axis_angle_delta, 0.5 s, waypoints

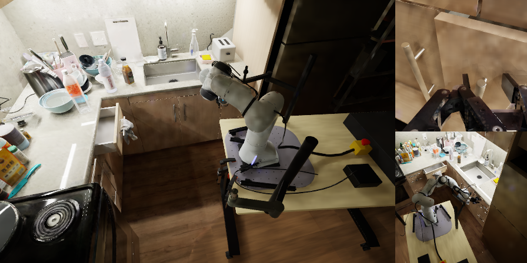R 754 -26 -84, 87 -37 -34, 39 8 92, 48. Camera -673 349 881, 70 -4 -72, -5 -100 0

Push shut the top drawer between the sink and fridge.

position: 2.9 1.0 -1.2; rotation: 0.61 -0.47 0.64 2.1
